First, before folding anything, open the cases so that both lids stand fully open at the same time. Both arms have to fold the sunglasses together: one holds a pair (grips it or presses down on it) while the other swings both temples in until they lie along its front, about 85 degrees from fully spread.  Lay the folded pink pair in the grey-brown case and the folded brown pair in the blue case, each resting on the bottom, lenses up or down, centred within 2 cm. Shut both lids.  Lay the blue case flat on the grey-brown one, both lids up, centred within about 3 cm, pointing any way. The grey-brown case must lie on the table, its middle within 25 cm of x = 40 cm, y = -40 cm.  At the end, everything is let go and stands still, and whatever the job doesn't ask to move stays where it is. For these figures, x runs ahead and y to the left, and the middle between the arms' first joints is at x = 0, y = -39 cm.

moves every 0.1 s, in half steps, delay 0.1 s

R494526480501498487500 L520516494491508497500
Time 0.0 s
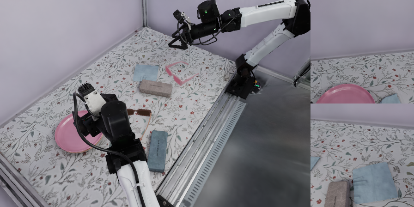C552 R517623436411544514523515596094 L448614339432518572573500569095

R488550462500498476500 L541534489481518494500
R479588434499496457500 L572558477466532489500
R474606423502498446500 L596572470458542488500
R473612422503502440500 L610588466449550486500
R478618425504506439500 L618604463443552484500
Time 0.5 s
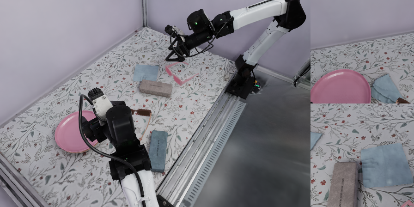C552 R513636424422562508518510598094 L457620336443530577581504559095

R485608435505508443500 L618614460437554482500
R490596444505508448500 L619616457435554484500
R497570463504510461492 L616612454437554482500
R500550476504510471492 L615602453440554483500
R507526493505508482494 L613594452443552484500
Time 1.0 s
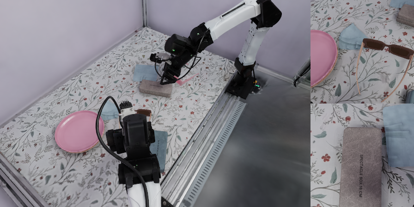C552 R509656410447585508519502598089 L479639330473561574596509527095

R506510501505508489500 L611590453444550485500
R506502505504506495500 L598576459452546487495
R502498506503506498500 L584562464459540487495
R502500506503506498500 L563542471469530490493
R502500506503506498500 L550528481478524493500
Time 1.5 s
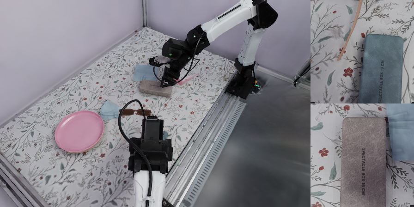C552 R509658409452587509520501598086 L497655323499584555600504496089

R501500504 L533512487487516495500
L518502495495510496500
L509494499
L506492501
L506492501
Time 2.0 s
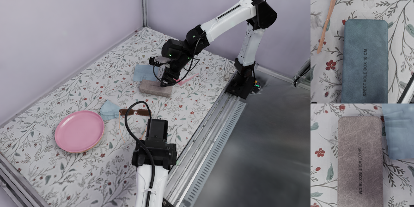C552 R509658410453588511523499597086 L502659321504588548599501489087

L504492499
L503492501
L503492501
L502490503
L501490504
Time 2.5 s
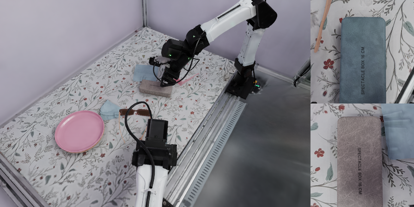C552 R509658410453588512523499597086 L502659320506588547599500487086

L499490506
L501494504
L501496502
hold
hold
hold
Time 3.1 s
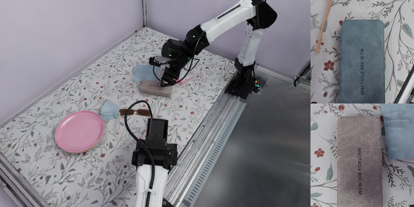C552 R509658410453588512523499597086 L503658321506588548599501487086

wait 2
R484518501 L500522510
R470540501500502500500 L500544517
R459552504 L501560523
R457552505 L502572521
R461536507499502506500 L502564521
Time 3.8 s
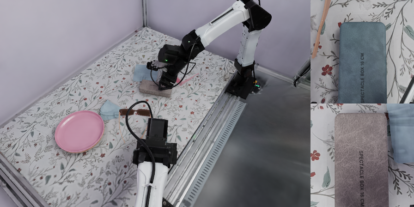C552 R507665409456589512523498597086 L503662323506588547599500487086

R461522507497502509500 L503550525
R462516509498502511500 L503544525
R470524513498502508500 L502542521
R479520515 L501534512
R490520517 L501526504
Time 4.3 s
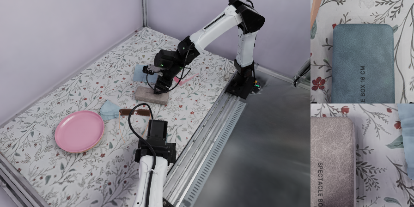C552 R501669408452587511523500597086 L503669327506588547599500487086

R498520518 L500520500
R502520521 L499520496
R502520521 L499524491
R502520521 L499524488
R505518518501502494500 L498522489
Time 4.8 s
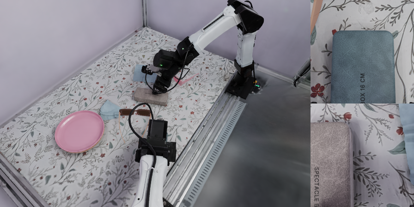C552 R500669408451586511523501597086 L503670328506587549599500486086

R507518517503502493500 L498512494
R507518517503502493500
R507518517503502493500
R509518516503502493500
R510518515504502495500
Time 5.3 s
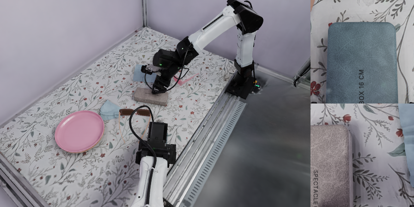C552 R499669408450586510523502597086 L503672327506587548599500486086

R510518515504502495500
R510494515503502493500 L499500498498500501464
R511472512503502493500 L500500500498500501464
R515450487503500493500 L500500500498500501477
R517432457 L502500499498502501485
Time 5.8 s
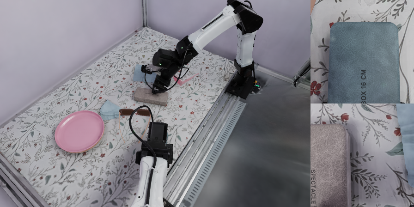C552 R500669409452587511524501597086 L503672327506587548599500487066

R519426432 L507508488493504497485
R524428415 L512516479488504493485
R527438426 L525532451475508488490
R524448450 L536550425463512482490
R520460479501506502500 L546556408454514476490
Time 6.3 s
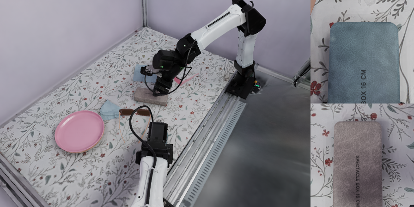C552 R501660397454588510520499598086 L503672327506587548599501487066

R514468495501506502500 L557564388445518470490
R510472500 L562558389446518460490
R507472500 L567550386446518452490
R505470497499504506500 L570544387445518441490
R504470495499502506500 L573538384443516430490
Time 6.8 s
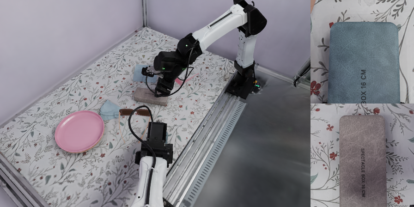C552 R503659395455589512521498598086 L503672327508587548599498487066

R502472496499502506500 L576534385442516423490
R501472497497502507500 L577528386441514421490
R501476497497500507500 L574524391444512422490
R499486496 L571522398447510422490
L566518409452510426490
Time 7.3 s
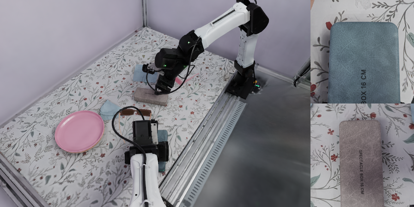C552 R503655396453588512523499597086 L503670327527585546596476488066

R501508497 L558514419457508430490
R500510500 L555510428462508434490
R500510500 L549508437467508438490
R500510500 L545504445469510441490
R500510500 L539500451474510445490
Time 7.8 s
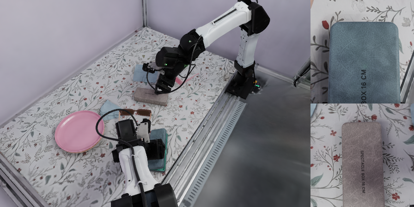C552 R503655395452587512523500597086 L502668327545578544588454490066

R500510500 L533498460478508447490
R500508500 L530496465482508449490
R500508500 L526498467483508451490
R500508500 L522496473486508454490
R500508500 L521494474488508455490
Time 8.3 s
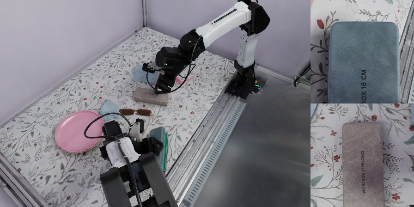C552 R503655395452587512523500597086 L500667328562566541575435491066

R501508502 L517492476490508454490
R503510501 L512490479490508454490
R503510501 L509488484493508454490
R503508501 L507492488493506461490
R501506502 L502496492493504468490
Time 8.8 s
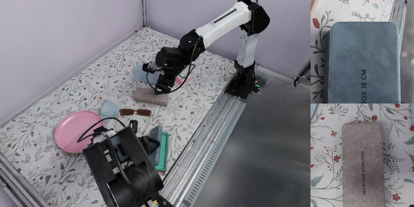C552 R503655395452587512523500597086 L499666328577550540557418493066

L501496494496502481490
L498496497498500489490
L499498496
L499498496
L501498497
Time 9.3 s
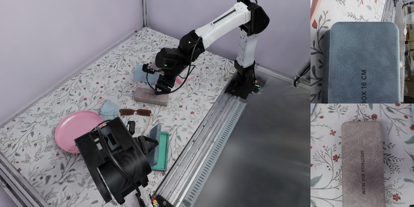C552 R503656395453587512523500597086 L498666329581543539549413493066

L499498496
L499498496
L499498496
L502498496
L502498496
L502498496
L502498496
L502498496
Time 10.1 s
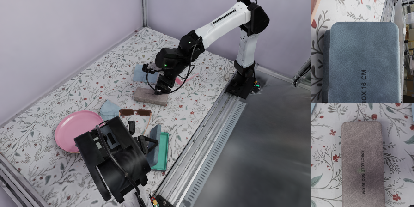C552 R503656395453587512523499597086 L498666329582543539549413493066

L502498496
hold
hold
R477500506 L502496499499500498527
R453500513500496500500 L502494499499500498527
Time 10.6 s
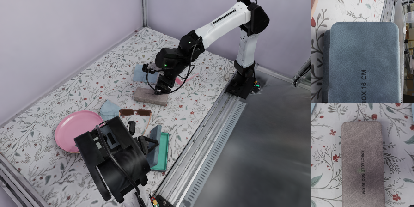C552 R503656395453587512523499597086 L499666328582543538549413493067

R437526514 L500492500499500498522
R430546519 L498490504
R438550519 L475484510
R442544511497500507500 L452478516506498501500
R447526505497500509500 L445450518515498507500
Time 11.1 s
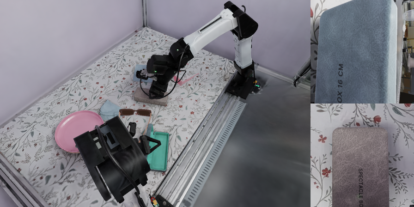C552 R496667398457589512521496598086 L498665327583543536548412496091

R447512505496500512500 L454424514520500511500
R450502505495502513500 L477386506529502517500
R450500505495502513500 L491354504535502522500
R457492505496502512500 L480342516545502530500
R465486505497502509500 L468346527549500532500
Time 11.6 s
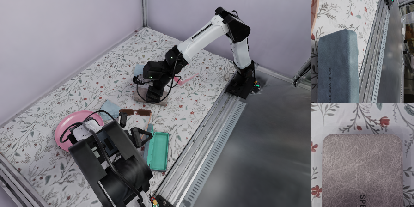C552 R492674398457589512520497598086 L491650329579546541555418486091

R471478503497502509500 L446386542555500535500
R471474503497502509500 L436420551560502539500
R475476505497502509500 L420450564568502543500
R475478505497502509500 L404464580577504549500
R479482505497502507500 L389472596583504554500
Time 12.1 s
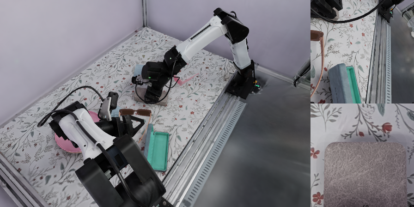C552 R490674398455589511520498598086 L481634335569549554571439465091

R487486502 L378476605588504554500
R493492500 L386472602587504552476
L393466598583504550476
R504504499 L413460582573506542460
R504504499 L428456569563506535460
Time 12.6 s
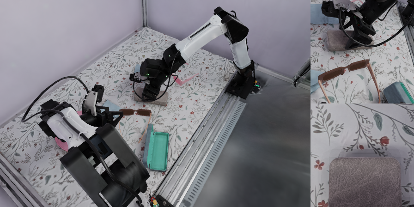C552 R487672399453587511521499598086 L463636349557544569582475448064

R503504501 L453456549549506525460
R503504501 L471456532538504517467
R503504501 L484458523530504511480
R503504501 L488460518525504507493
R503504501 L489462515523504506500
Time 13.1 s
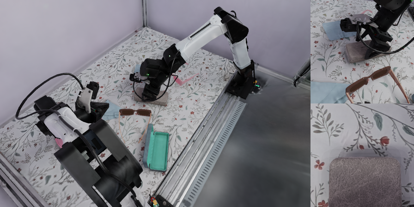C552 R487672399453587511521499598086 L457636355553539575583492445002

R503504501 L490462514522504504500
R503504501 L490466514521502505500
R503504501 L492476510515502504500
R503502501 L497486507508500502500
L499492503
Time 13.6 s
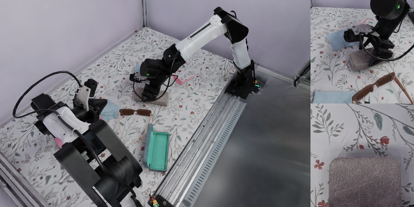C552 R487672399453587511521499598086 L455632357554533577582499443002

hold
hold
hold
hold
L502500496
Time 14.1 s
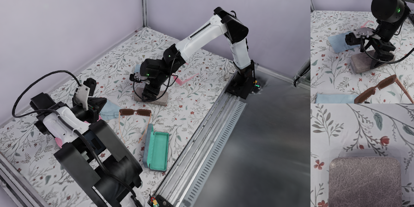C552 R488672399453587511521499598086 L455631357554532578582500443002

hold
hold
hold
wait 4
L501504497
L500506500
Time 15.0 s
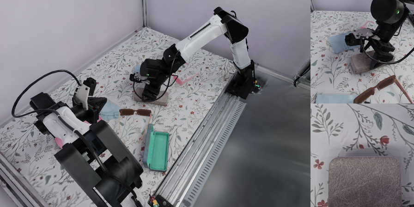C552 R488672399453588511521499598086 L455630357554532578582499443002

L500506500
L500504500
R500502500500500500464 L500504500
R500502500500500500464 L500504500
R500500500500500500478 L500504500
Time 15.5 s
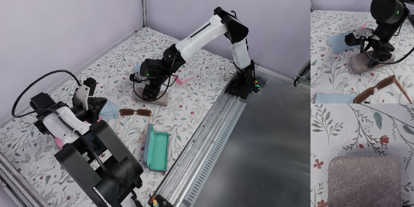C552 R488672399453588511521499598069 L455630357554532578582499443002

R500500500500500500485 L500504500
R500502500500500500485 L500504500
R500500500500500500485
hold
hold
R508482497500496500490
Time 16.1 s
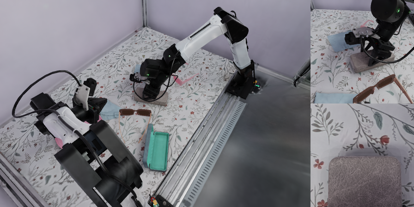C552 R488672399453588511521499598066 L455631357554533578583499444002

R513462494500492500490
R544464479500466500490
R577464464500442500490
R605466448498420501490
R607466434498408504490
R591468428494406509490
R584468421492404510490
